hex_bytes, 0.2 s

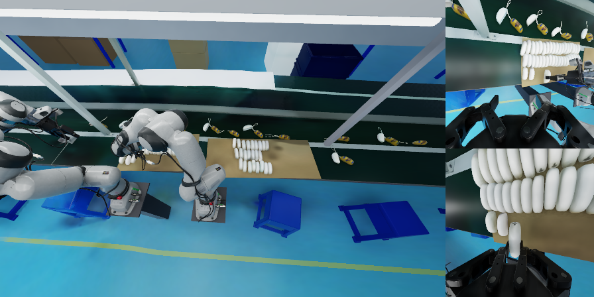R -670 991 517, -37 92 -13, 93 36 -8, 27. L -955 780 542, 31 95 -2, 95 -31 -5, 90. Camera 1084, 0 86 51, 100 0 0

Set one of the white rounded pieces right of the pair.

7FE801807800800800FFF800800800800800800000
